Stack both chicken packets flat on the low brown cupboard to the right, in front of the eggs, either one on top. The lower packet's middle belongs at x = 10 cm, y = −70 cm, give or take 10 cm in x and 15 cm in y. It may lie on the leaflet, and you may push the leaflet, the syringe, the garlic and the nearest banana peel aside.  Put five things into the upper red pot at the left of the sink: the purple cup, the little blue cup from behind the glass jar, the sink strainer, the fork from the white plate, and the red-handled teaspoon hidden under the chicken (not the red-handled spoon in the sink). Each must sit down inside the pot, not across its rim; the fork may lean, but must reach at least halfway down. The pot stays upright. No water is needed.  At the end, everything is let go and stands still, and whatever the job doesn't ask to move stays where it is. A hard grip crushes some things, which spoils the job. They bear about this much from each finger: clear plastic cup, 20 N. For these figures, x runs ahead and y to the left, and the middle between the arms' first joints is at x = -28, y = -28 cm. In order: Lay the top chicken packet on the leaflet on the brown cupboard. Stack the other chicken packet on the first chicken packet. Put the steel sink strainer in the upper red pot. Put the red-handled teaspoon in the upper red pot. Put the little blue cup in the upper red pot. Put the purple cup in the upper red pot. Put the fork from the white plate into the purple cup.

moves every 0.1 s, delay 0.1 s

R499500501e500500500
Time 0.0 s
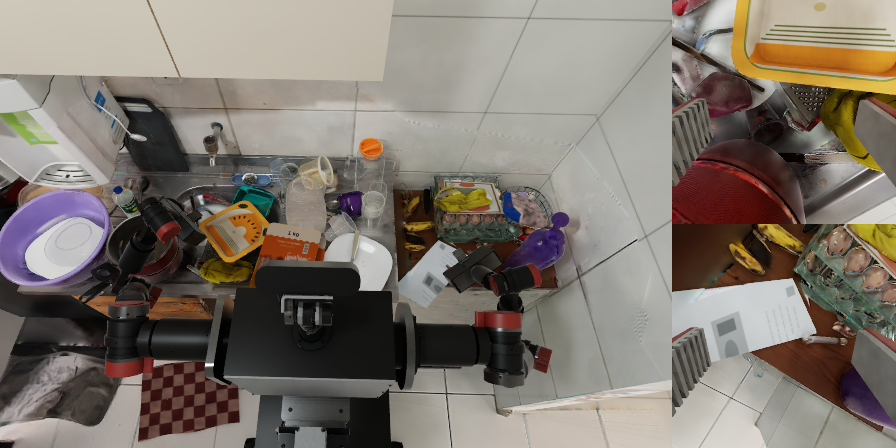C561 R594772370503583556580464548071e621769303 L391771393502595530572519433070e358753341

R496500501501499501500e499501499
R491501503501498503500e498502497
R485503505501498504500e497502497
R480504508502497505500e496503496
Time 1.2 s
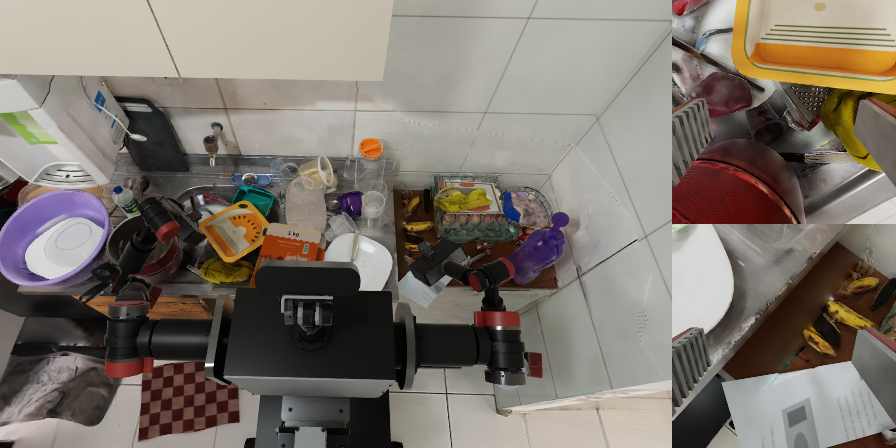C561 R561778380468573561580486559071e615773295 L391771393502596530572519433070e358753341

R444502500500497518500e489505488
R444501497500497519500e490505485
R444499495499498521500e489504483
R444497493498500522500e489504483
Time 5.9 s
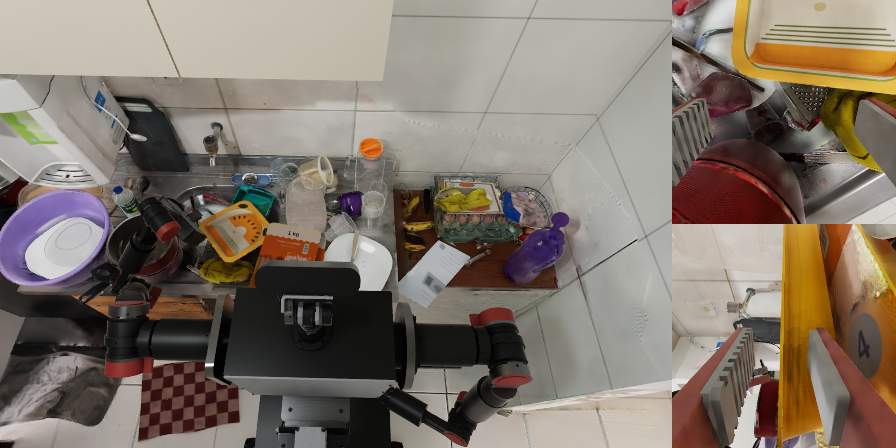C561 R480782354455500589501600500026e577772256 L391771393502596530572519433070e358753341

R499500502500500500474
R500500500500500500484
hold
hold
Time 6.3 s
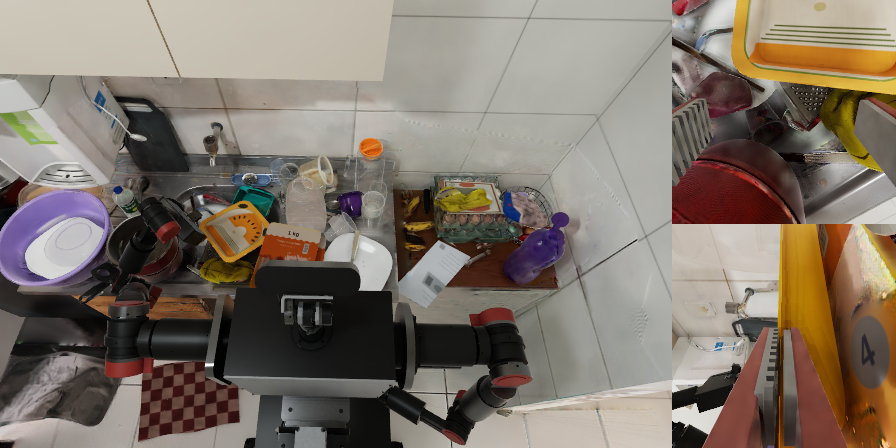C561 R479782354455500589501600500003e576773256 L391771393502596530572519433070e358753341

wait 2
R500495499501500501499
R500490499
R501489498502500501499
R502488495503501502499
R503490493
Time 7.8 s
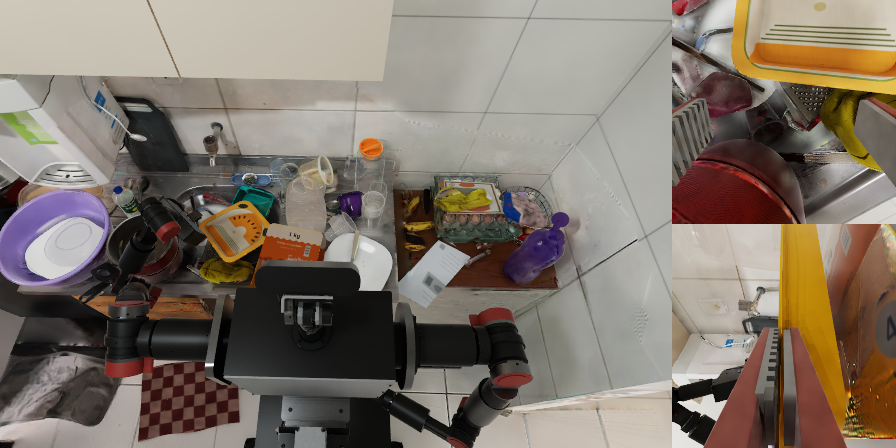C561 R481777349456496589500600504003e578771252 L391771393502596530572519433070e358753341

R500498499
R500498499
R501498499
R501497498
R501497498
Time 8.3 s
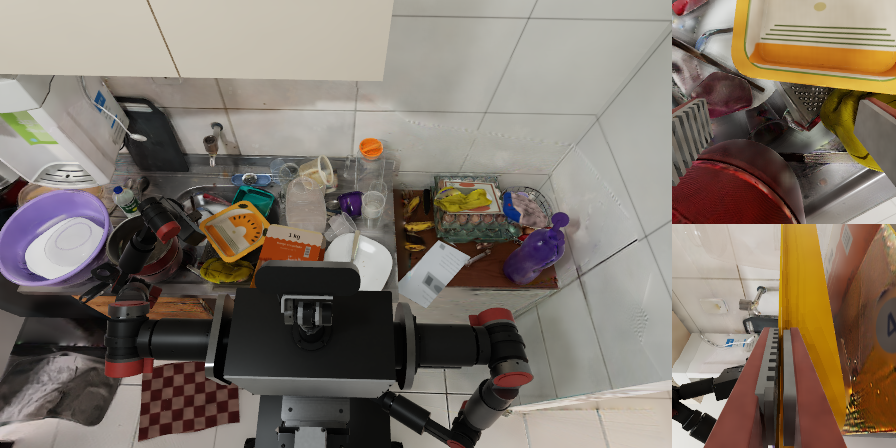C561 R481776348456497590500600504003e578770250 L391771393502596530572519433070e358753341

R501497498
R501497498
R501498498
R501498498
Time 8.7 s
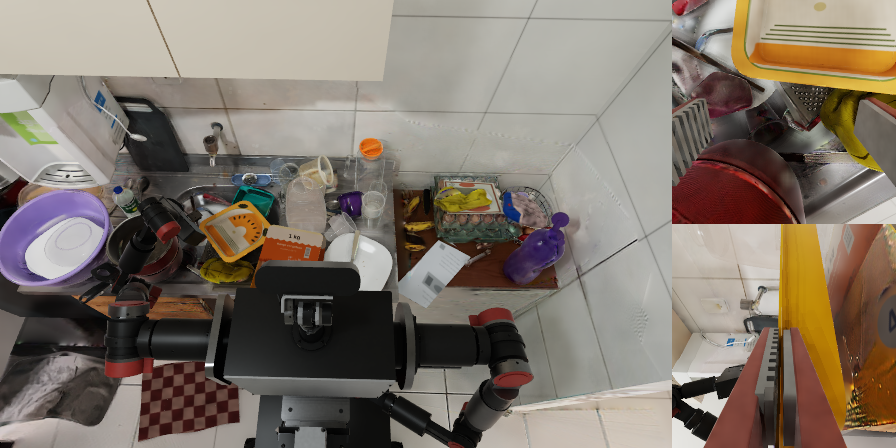C561 R481776348456497589500600504003e578769249 L391771393502596530572519433070e358753341

R501498499501500501499
R501497499
R501498500e497496494
Re497496493
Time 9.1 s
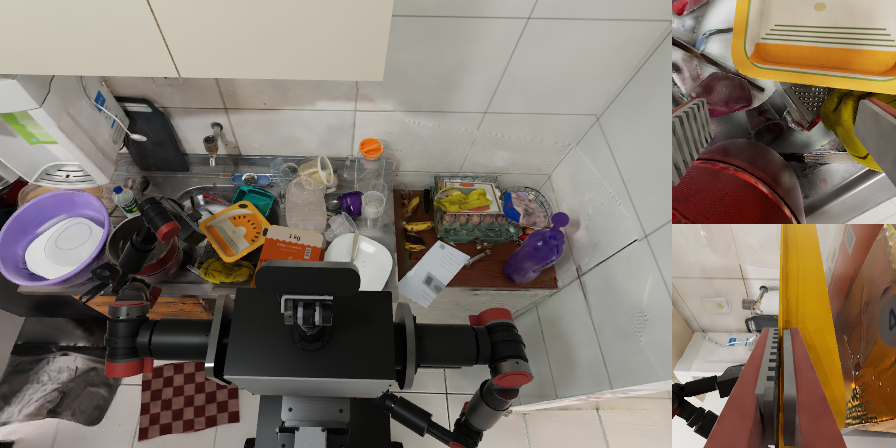C561 R482775347455495589499600505003e579769249 L391771393502596530572519433070e358753341

hold
hold
hold
hold
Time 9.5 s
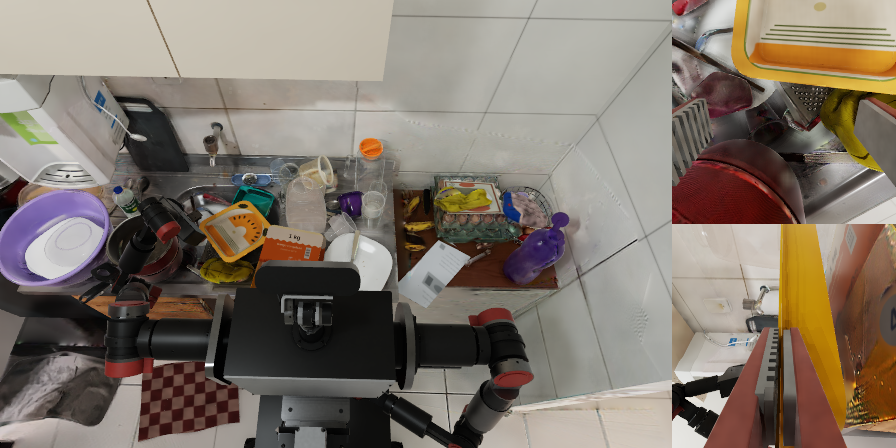C561 R482775347455495589499600505003e578768248 L391771393502596530572519433070e358753341

hold
hold
hold
R502501499e503501501
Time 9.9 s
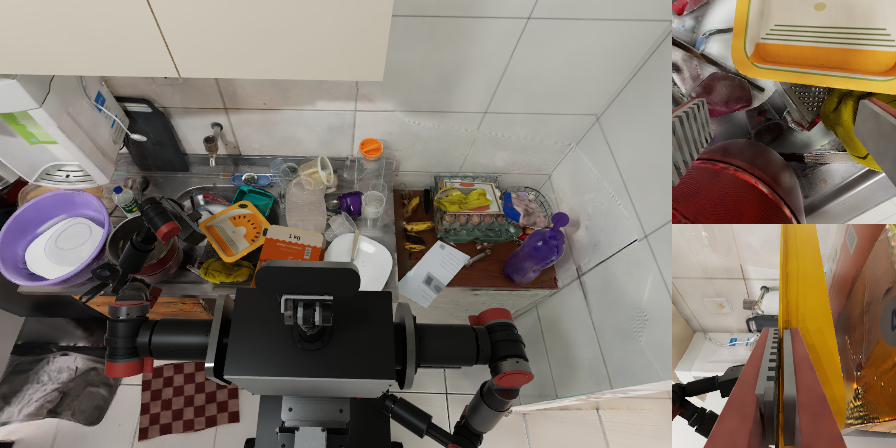C561 R482775347456495589499600505003e579768248 L391771393502596530572519433070e358753341

R510504498501499500499e513502503
R521507497502499501499e526504506
R533510496503499501499e538505510
R542513496504498501499e549503513
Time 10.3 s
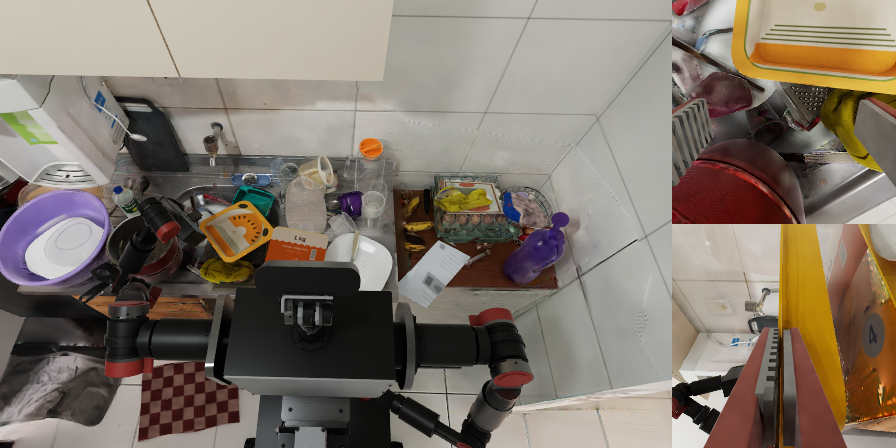C561 R488777346455493589497600506003e586769250 L391771393502596530572519433070e358753341

R550512497504497502499e557499516
R558510498504496502499e564494519
R564507499503496502499e568486521
R569504501503496501499e568479522
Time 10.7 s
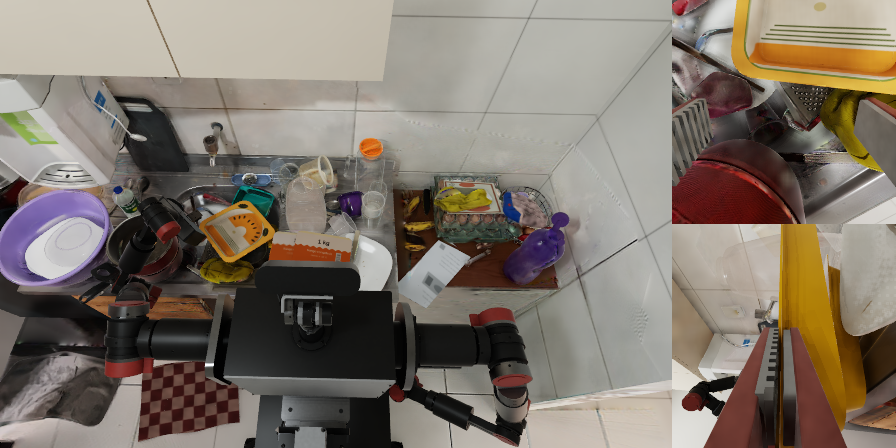C561 R510781344451487586493599511003e610767256 L391771393502596530572519433070e358753341

R572499503502496501499e567471522
R571494503502497502499e562464521
R570489505501497502499e556458519
R566484506e550454516
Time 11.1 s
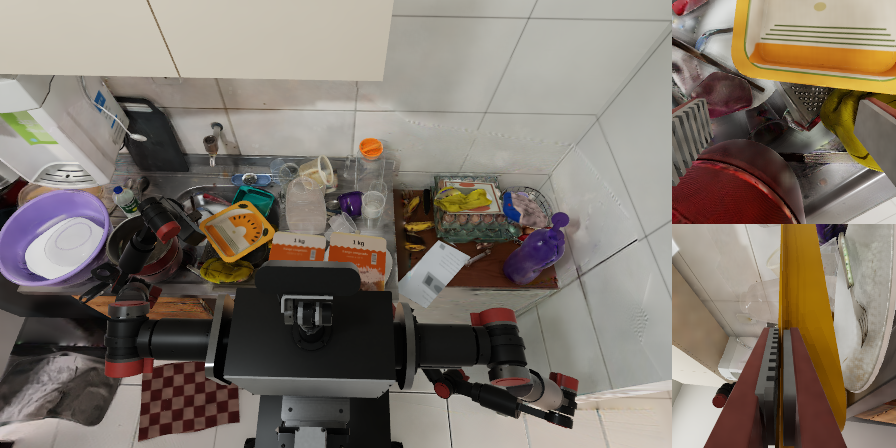C561 R540780345447483583488599512003e637755264 L391771393502596530572519433070e358753341

R562481506501498500499e542452513
R555479505500499501499e534454510
R546479504e526458507
R537481503500500501499e519464504
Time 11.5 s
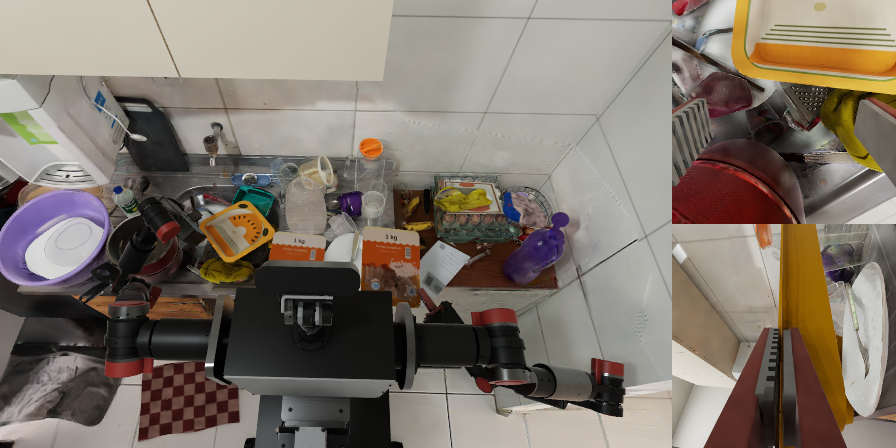C561 R564772346446483582487598512003e653736269 L391771393502596530572519433070e358753341

R527485502e512473502
R516491501e507483501
R506496501e503493500
R502499501
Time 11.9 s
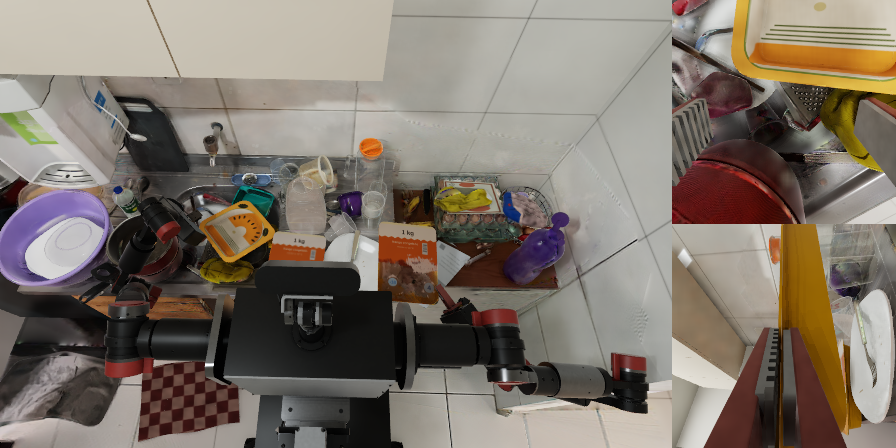C561 R574767347446483582486598512002e658726270 L391771393502596530572519433070e358753341

hold
hold
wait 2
R502502501e500500500
R507510504500500499499e499503501
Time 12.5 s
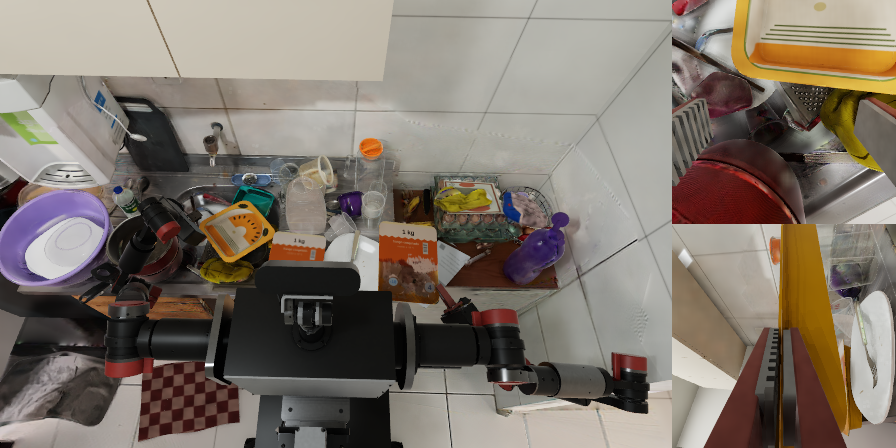C561 R574767347446482582486598512002e658726270 L391771393502596530572519433070e358753341

R514521508499500498499e498506502
R521530512499501497499e497510503
R526537515499501496499e496513504
R531541517498501496499e495515505
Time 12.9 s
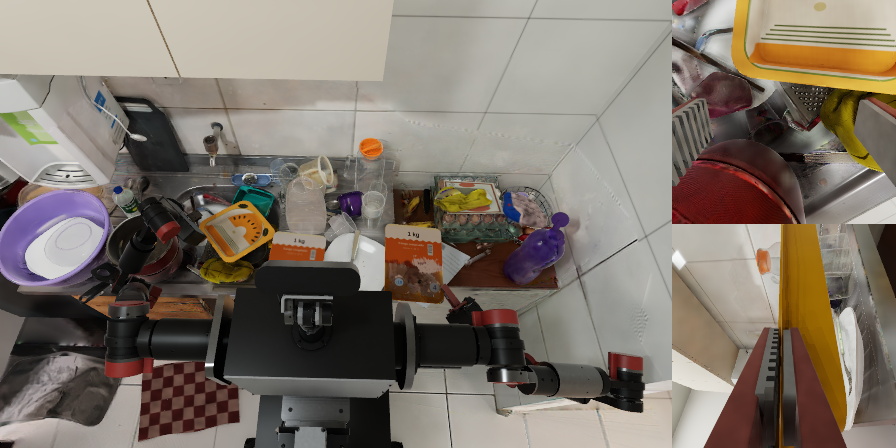C561 R581777351446486583489599510002e657729271 L391771393502596530572519433070e358753341

R536542517498502496499e494515505
R539541517498502496499e494516505
R541541517497502495499e493516506
R540537515497502496499e494514506
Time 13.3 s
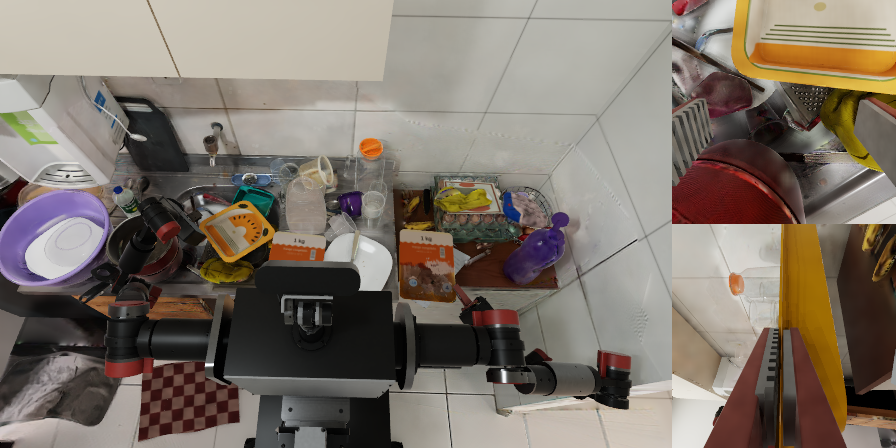C561 R597795357446492584495600506002e655735273 L391771393502596530572519433070e358753341

R539533513496502496499e494513506
R534527510496502497499e495511505
R530522508497502497499e495510505
R522515506498502498499e496508504
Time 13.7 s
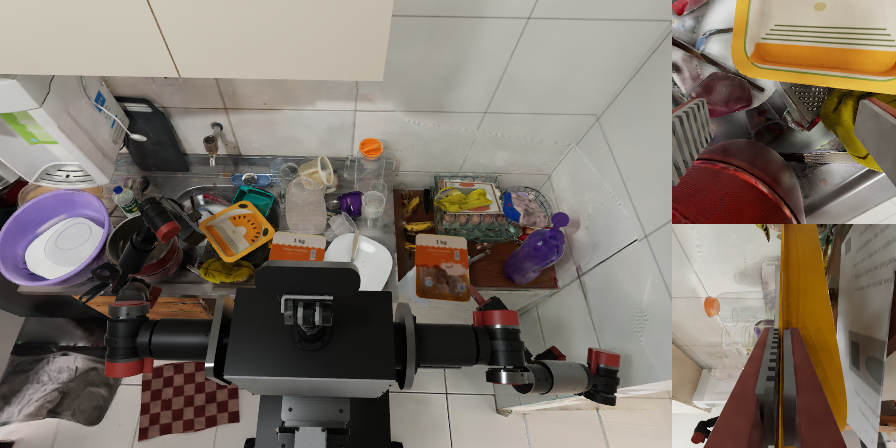C561 R613808361449500586501600500002e653741276 L391771393502596530572519433070e358753341

R513509503e498505502
R505503501e499502501
hold
hold
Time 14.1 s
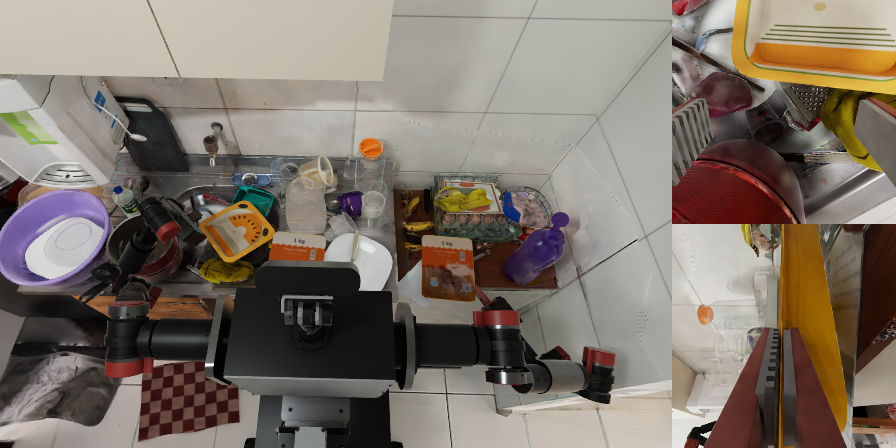C561 R618811362450502586502600499002e651743277 L391771393502596530572519433070e358753341

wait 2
R500504501
R500509501
R500512500
R500512500
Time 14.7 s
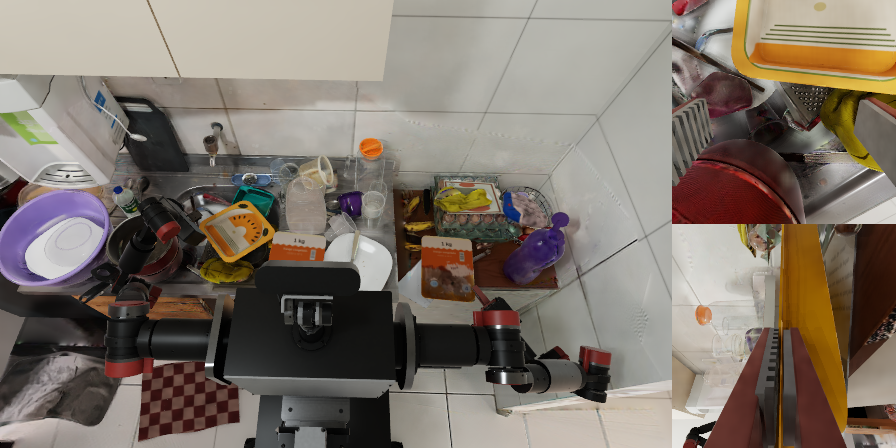C561 R618813363450502587502600499002e650745277 L391771393502596530572519433070e358753341

R499512500e488514494
R499512500e486515493
R499511499
R500509500
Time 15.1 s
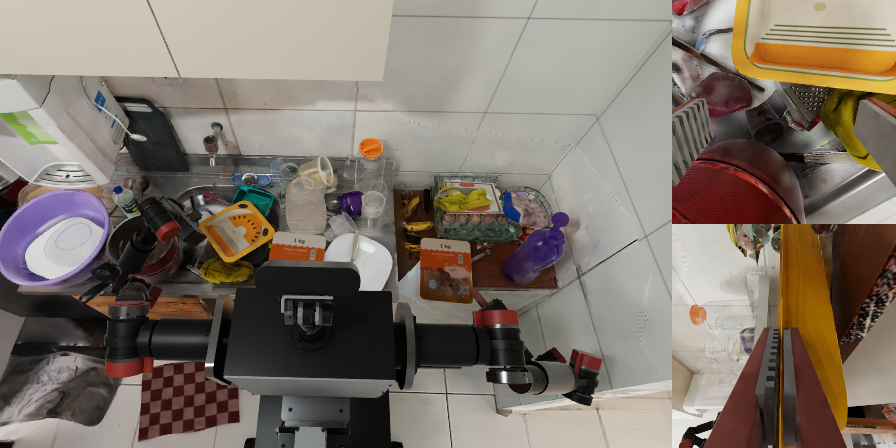C561 R618818363450501586501600499003e646751277 L391771393502596530572519433070e358753341

R500508500
R500508500
R500505500500500499523e493506495
R500502500500500499523e495503493
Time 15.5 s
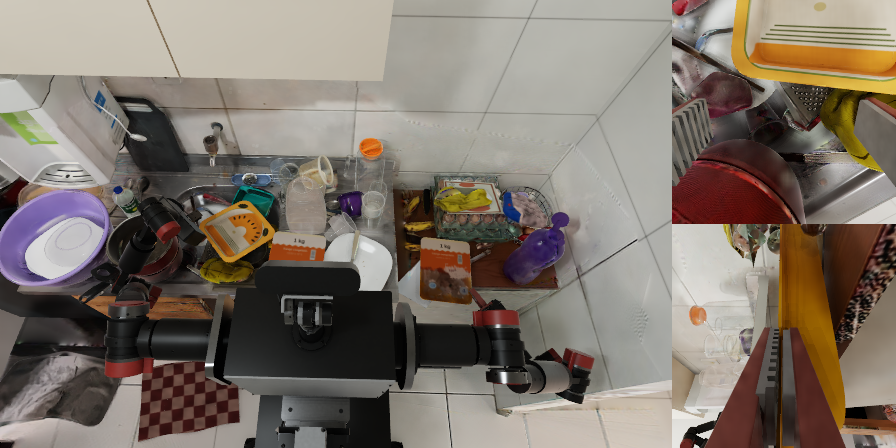C561 R618820363450500587501600500005e643754278 L391771393502596530572519433070e358753341

R500502499500500499515
R500502499
hold
hold
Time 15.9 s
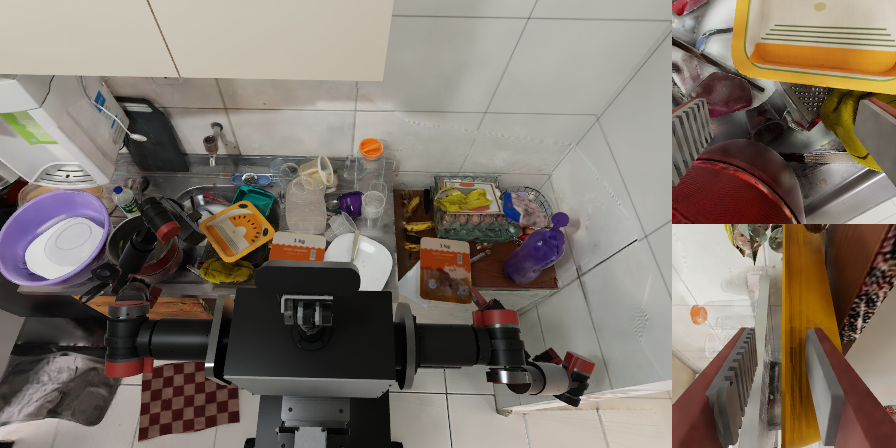C561 R617820363450500586500600500024e642754276 L391771393502596530572519433070e358753341

hold
R501501495
R503500490
R504500488
R503500488
R503500488
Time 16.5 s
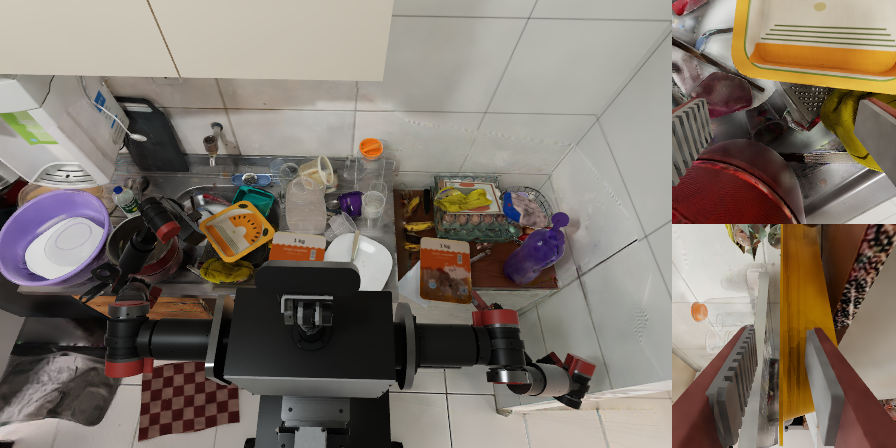C561 R617820359449500586500600500024e642754275 L391771393502596530572519433070e358753341

R504499488
R504500488
R503500488e497499490
R502500492e497500491
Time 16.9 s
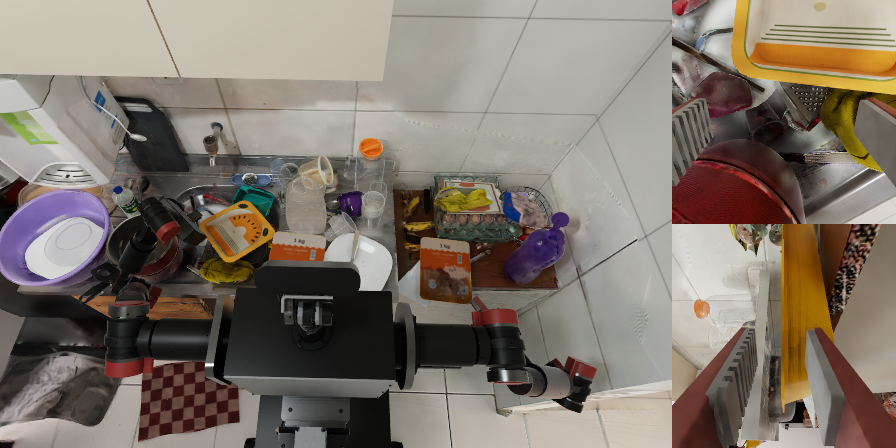C561 R619820354449500586500600500024e642753273 L391771393502596530572519433070e358753341

R502500493499501499500
R501499492
R501499492498501500500
R502499493498502499500
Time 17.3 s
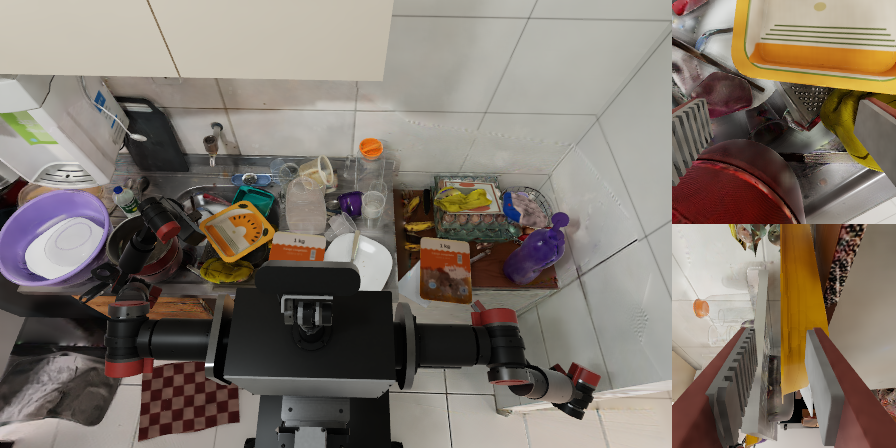C561 R619820351450501587501600499024e642752269 L391771393502596530572519433070e358753341

R502498493498502498500
R502498494497502498500
R501498495497502498500
R501499496
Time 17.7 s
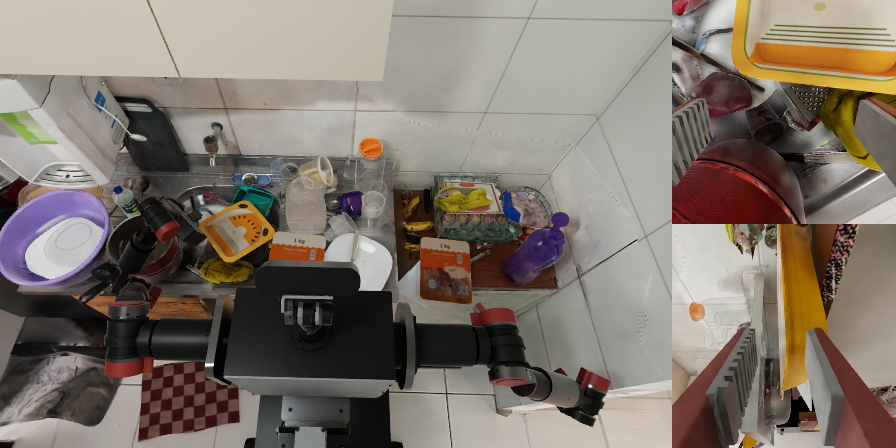C561 R620819348453506588503600495024e644747265 L391771393502596530572519433070e358753341

R501497494497503498500
R501495491494506496500
R501495489493506496500
R502495489494506496500
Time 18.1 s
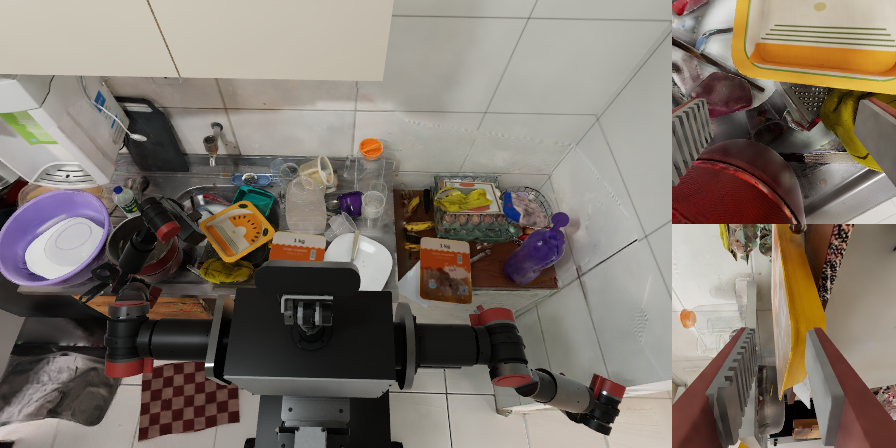C561 R620818346459513590506599489024e647741261 L391771393502596530572519433070e358753341

R501497494497504497500
R500500498
hold
hold
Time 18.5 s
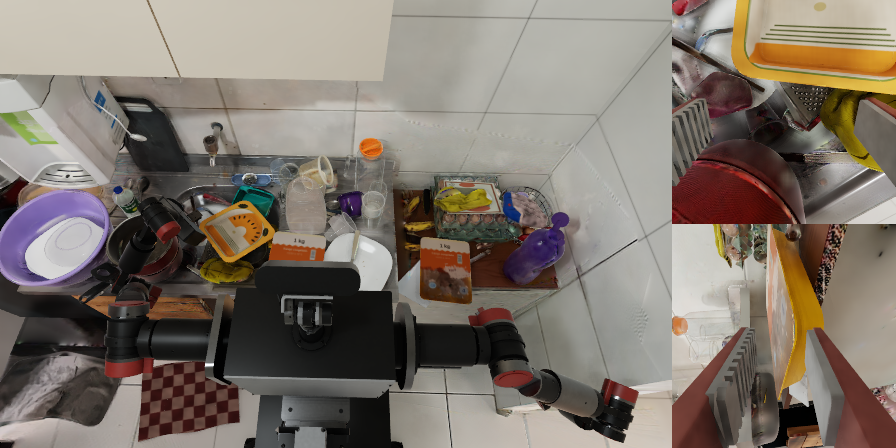C561 R620816344463517591509598485024e648736257 L391771393502596530572519433070e358753341

hold
R489503497499500501500e498502499
R459509490499499505500e491512495
R422512482499499509500e480523490
R392508477498500512500e471530486
R377495475497500514500e465532484
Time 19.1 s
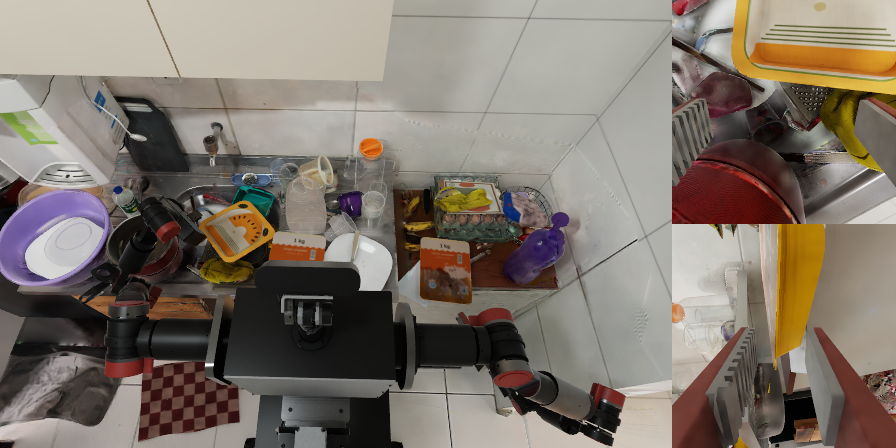C561 R598820339461515591502599484024e643742255 L391771393502596530572519433070e358753341

R375481476498499516500e461531484
R388470479498499515500e461527486
R412468485498499512500e468519489
R448476491499499508500e480511493
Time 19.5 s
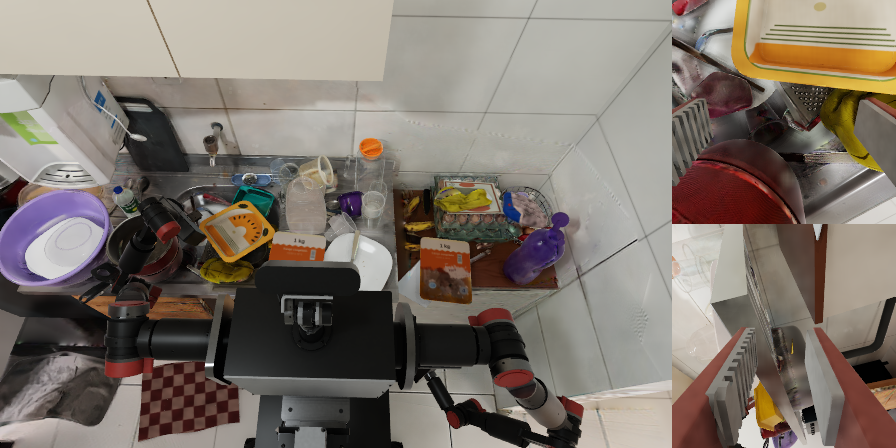C561 R548811331457509590482597482024e629753250 L391771393502596530572519433070e358753341

R480490497500500503500e491505497
R497499500
R500500500
hold
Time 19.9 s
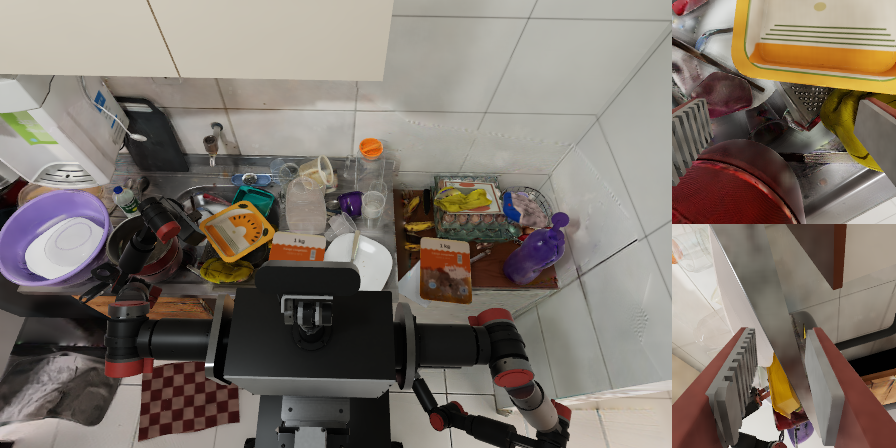C561 R539806330457507590477596482024e623756248 L391771393502596530572519433070e358753341

hold
R489499503501499499500e494505500
R460494510504497496500e477515500
R429485518508495492500e457525500
R411474524510494490500e443528502
R410466527511494489500e439525504
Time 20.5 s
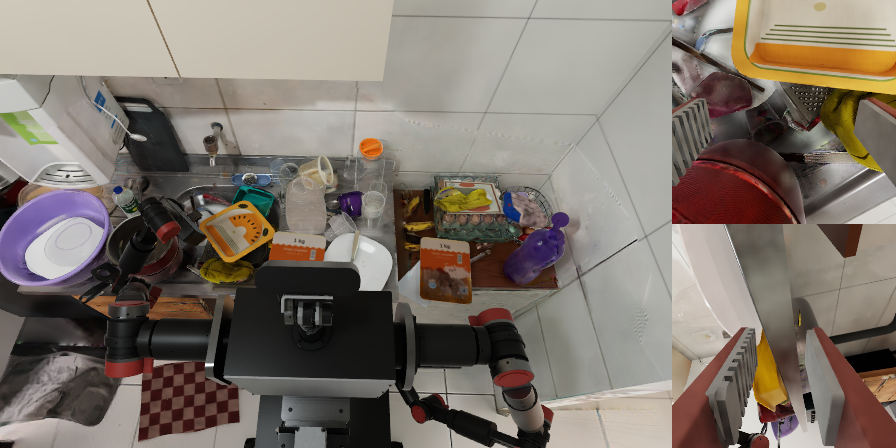C561 R519804334452506588489599487024e612762248 L391771393502596530572519433070e358753341

R425465524511495491500e445518505
R453474515507497495500e463510504
R481489506503499498500e484504502
R496498502
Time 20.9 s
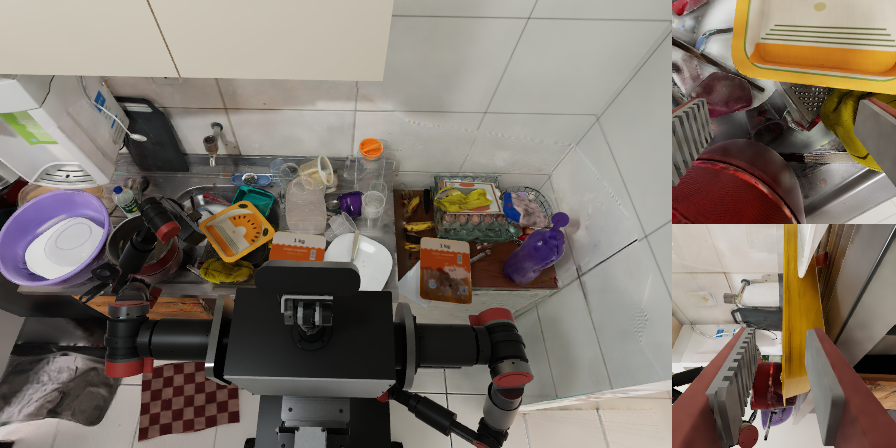C561 R493791343447500585500600500024e594769250 L391771393502596530572519433070e358753341

hold
hold
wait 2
R498500504
R495500508
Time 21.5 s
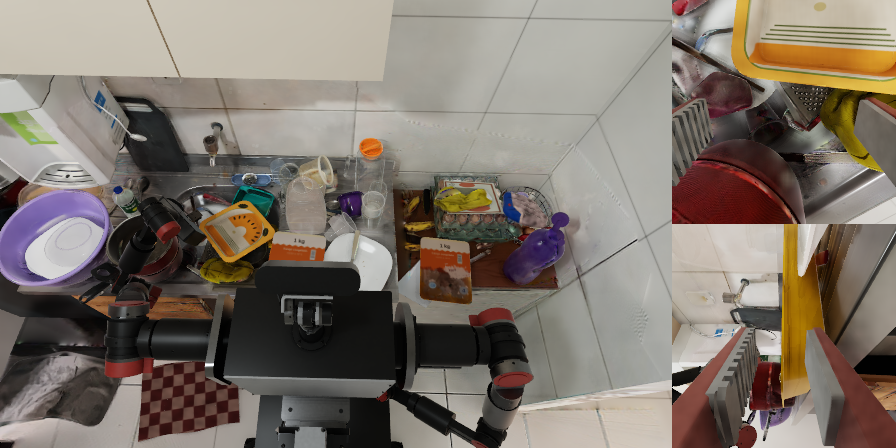C561 R493791344447500585500600501024e593769250 L391771393502596530572519433070e358753341

R494500510
R494499510
R494499510
R494500510
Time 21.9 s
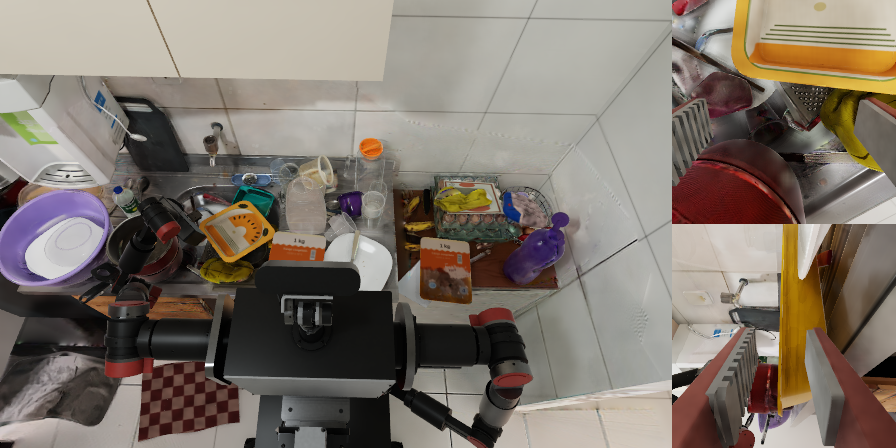C561 R490791347447500585501600501024e591771253 L391771393502596530572519433070e358753341

R494500510
R494500510
R494499510
R494500509
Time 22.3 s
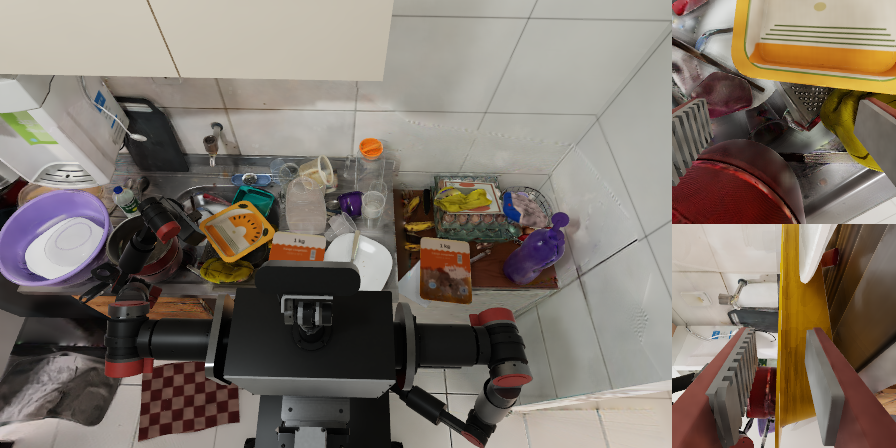C561 R488791352447500585501600501024e588772255 L391771393502596530572519433070e358753341

R497500505500501500476
R499500502500500500476
R500500501500500500486
R500500500500500500494
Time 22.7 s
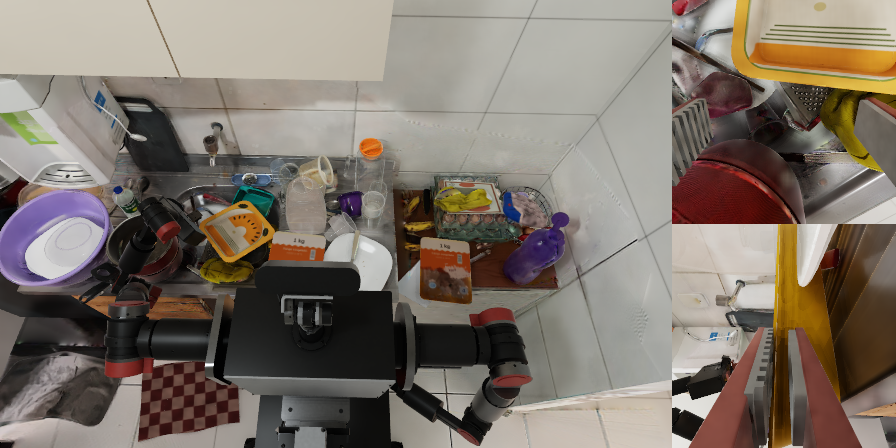C561 R487792354448500585501600500007e586773256 L391771393502596530572519433070e358753341

R499500499500500500494
R500500500500500500494
R500495500501500501494
R500490500
R501489499502500501494
R501487498
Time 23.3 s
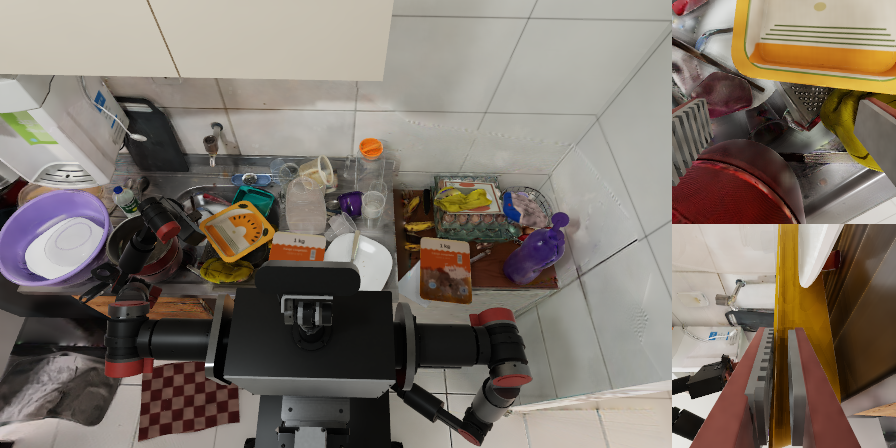C561 R487791353447500585501600501007e587773256 L391771393502596530572519433070e358753341

R502487498501500502494
R503487497
R503487496501500501494
R502487496
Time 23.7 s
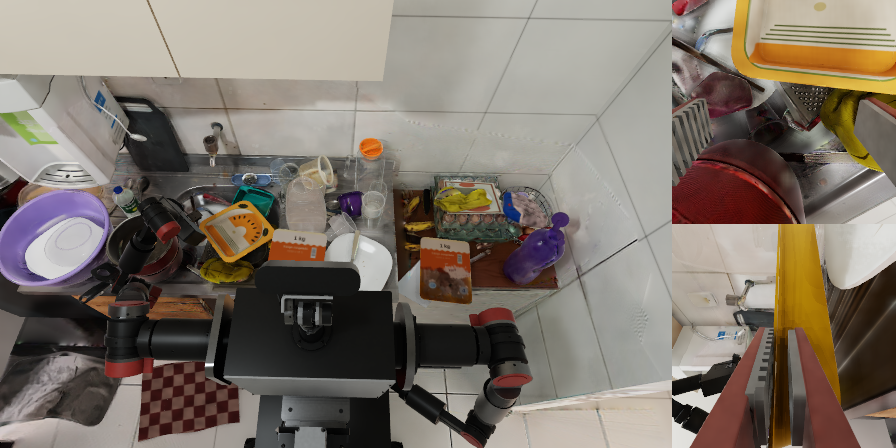C561 R488786352447498585500600502007e588772254 L391771393502596530572519433070e358753341

R503488497501500501494
R503488496
R503489496
R503489497501501501495
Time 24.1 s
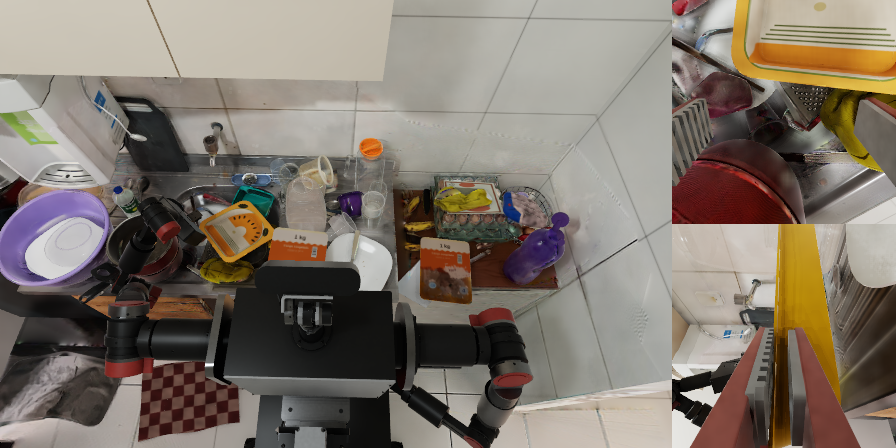C561 R489781351447497585499600504007e589770252 L391771393502596530572519433070e358753341

R502493498
R500497499
hold
hold
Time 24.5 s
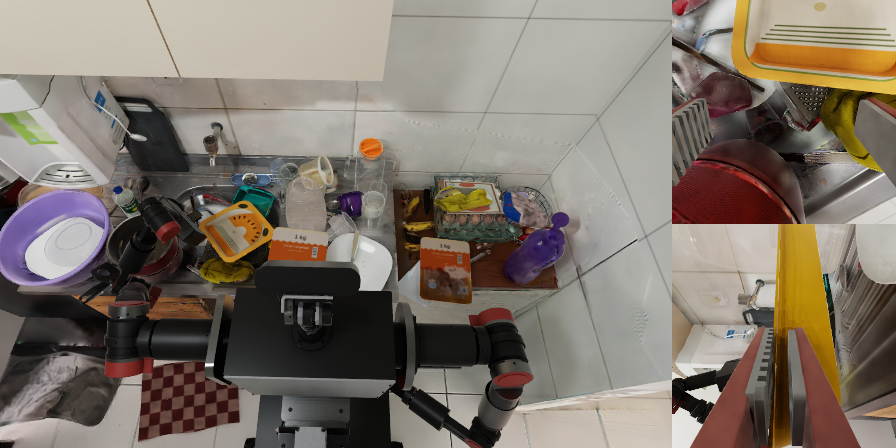C561 R489779350448496585499600504007e590770251 L391771393502596530572519433070e358753341

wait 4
R503500500e505501502
R512502498501499501495e516501505
R525504495502499502495e529500507
R536506493503499502495e541497510
R547507492503499502495e551494514
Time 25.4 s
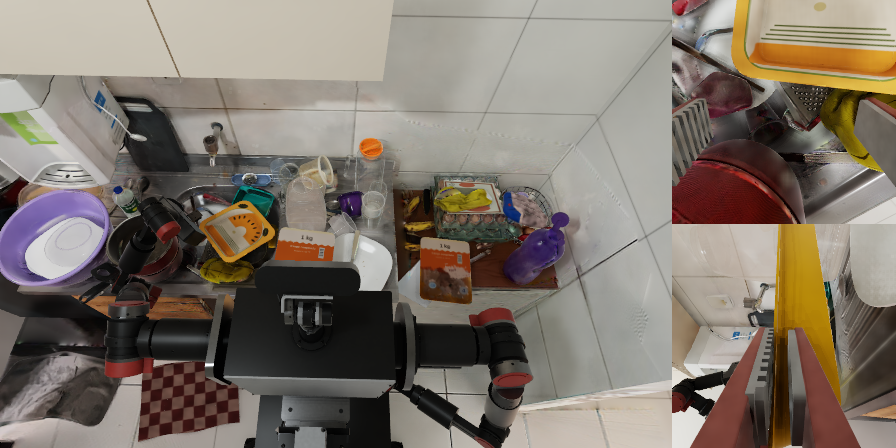C561 R497780348447493585496600506007e598769253 L391771393502596530572519433070e358753341

R556506493503499503495e558488517
R565504494503499503495e562481518
R571502495503499502495e564474519
R574498498502499502495e562466519
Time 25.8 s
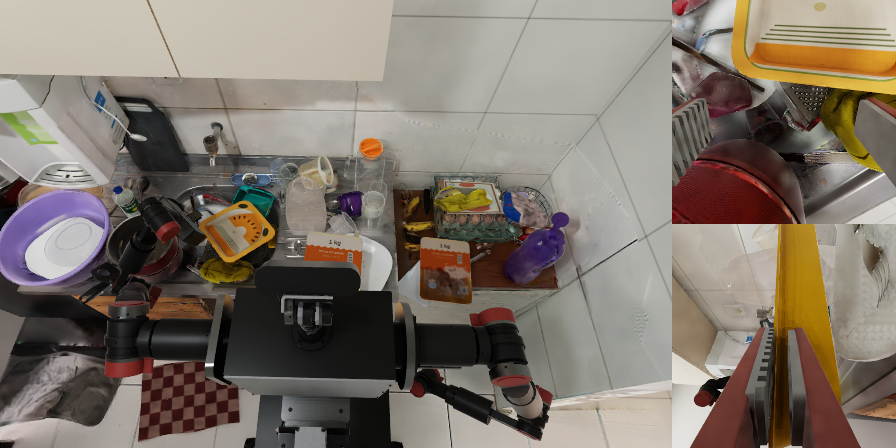C561 R521782345447487583491599510007e622763259 L391771393502596530572519433070e358753341

R575493500501500502495e557461518
R574489501501501502495e550457516
R569486502501502501495e542456513
R561484503501503500495e534458510
